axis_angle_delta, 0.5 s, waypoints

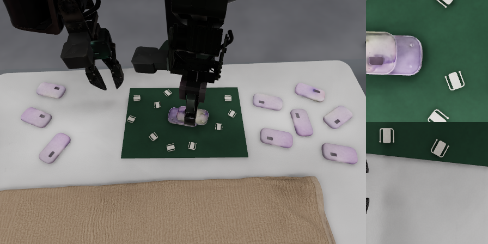R 319 -222 49, 13 1 -99, 8 -100 0, 29. L 418 13 39, 1 0 -100, -97 23 -1, 47. Camera 715 -23 559, -47 1 -88, 4 100 -1

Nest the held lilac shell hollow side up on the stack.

right position: 0.0 -0.1 -0.1; rotation: 0.35 0.12 0.93 0.1; gripper: 2.9
left position: -0.7 -2.2 -0.4; rotation: -0.36 0.84 0.41 0.6; gripper: 3.6
